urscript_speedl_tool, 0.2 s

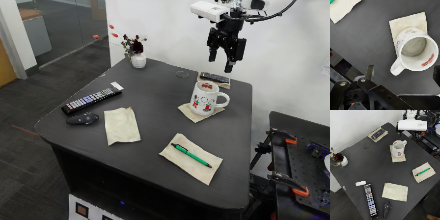R 196 272 568, 1 100 -9, -34 9 93, 87. Camera 481, 5 63 77, 100 -9 0

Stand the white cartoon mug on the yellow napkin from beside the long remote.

speedl(in_tool([0.000, 0.000, 0.000, 0.00, 0.00, 0.00]), a=5)
rq_move(0)
